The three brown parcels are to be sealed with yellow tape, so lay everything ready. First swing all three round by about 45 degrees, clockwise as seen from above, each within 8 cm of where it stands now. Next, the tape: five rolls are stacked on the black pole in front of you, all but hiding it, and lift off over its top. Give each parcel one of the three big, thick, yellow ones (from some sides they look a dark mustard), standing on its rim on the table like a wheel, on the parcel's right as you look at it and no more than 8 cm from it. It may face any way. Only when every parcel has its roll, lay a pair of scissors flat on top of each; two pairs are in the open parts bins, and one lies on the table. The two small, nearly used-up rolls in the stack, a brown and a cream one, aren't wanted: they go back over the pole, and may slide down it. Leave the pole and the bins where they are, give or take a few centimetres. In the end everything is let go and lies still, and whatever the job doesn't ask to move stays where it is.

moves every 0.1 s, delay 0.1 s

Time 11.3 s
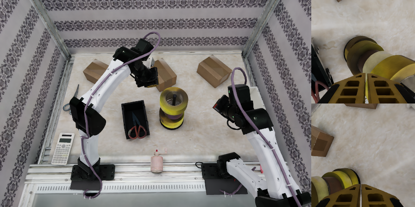C559 R566678360496577564578542455000 L498678385544589512590455501000

L508477457487487494500
L506484459488489495500
L502492464489490496500
L500498469489492497500
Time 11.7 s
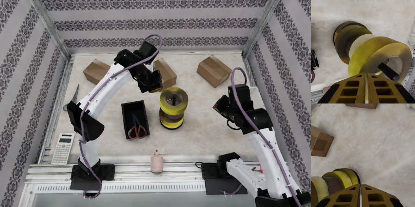C559 R566678360496577564578542455000 L502673375545589509587454516000

L501498475492494497500
L502495480494495496500
L502494481496496496500
L502492483497497496500
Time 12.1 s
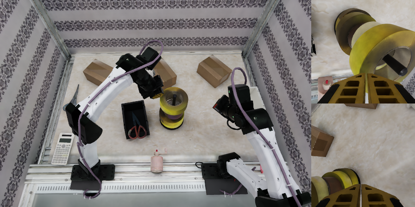C559 R566678361496577564578542455000 L503676370543590505586457526000

L502492483497497495500
L502493484497497496500
L500493487498498496500
L500492490499500496500
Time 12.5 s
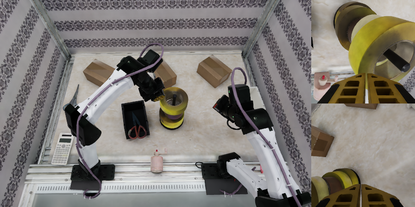C559 R566678361496577564578542455000 L504676367543590504585458531000

L498492491500500496500
L498492492500501496500
L498492492500501496500
L498492492501501496500
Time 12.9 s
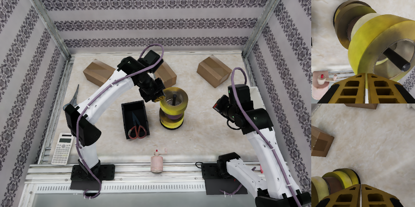C559 R566678361496577564578542455000 L504676366543590504585458532000

L499492493501501496500
L501494495500501497500
L503497497
L503502499
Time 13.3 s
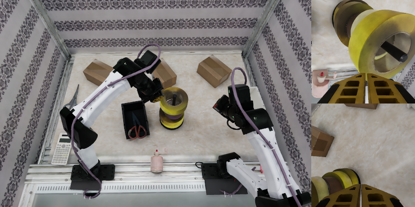C559 R566678361496577564578542455000 L503673365546589505584455531000

L502502500
L501502500
L501503501
L501503501
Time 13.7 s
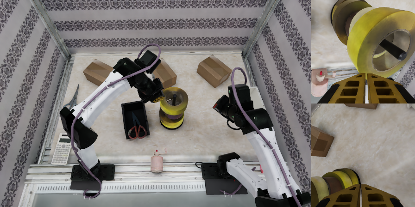C559 R566678361496577564578542455000 L504673364547588504583454531000

L500503501
L500503501
L500503501
L500502501
L500502501
L500502501
L500502501
L500502501
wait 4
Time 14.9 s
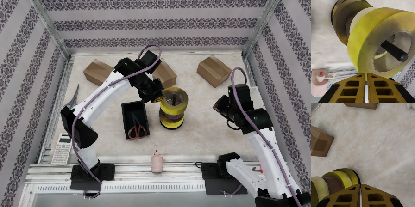C559 R566678361495577564578542455000 L504674364546588504584455531000

hold
L500499500500500500540
L500499500500500500540
L500499500500500500534
L500499500500500500511
L500499500500500499505
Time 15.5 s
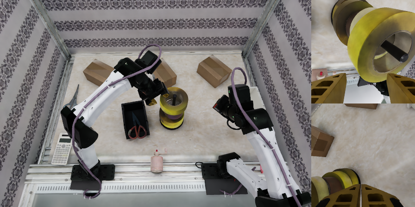C559 R566678361495577564578542455000 L504674364546589504584455531047

hold
hold
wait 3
L505506499
L510512498
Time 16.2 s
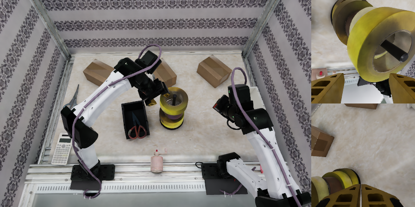C559 R566678361495577564578542455000 L504674364547588503583455531050

L510514498
L509515497
L507514499
L505514499
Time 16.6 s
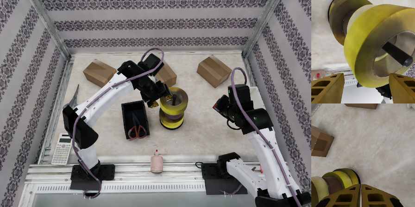C559 R566678361495577564578542455000 L507678364547588503583455531050

L504510499
L503507499
L502507499
L500509499
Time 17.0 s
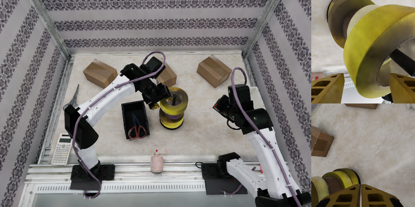C559 R566678361495577564578542455000 L508682364547588502583455532050

L500508499
L500503499
L500499498
L499497498
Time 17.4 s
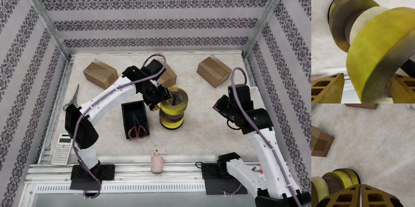C559 R566678361495577564578542455000 L508685364547588502584455532050

L499497497
L498496497
L498496497
L498495497
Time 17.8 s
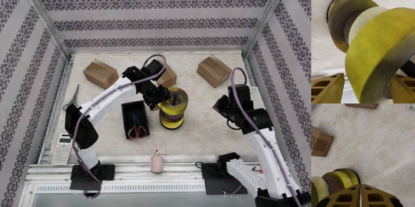C559 R566678361495577564578542455000 L508685364547588502583455532050

L498495499
L498497500
L498500501
L499502501
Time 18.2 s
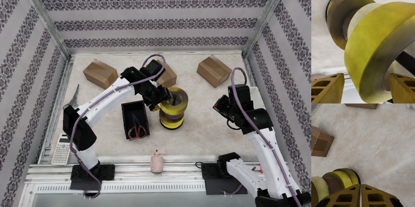C559 R566678361495577564578542455000 L508683363548588503583454531050

L499502502
hold
hold
R500500500500500500531 L500501501500500501460
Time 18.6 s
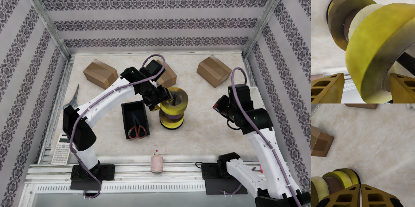C559 R566678361495577564578542455000 L508684363548588503583454531050

R500500500500500500531 L500501501500500501460
R500500500500500500519 L500501500500500501466
L500501500500500501468
L500501500500500501468
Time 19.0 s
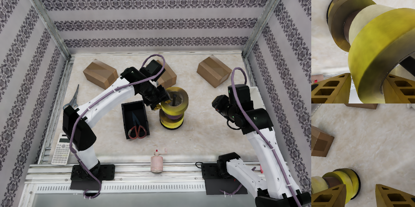C559 R566678361495577564578542455030 L508684363547588504583454532034

L500501500500500501468
hold
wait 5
L504486503501501496490
L507472506503502492490
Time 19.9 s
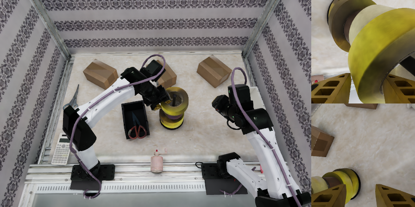C559 R566678361495577564578542455030 L508684363547588504583455531034

L510460509505502489490
L512448508507503485490
L510441506507503483490
L508449503506503484490
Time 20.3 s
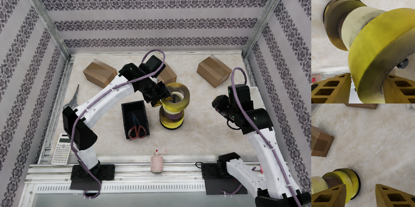C559 R566678361495577564578542455030 L509676365549587507582451530034

L497450503506503487490
L488448504508503489490
L487449505508503489490
L478458508510503493490
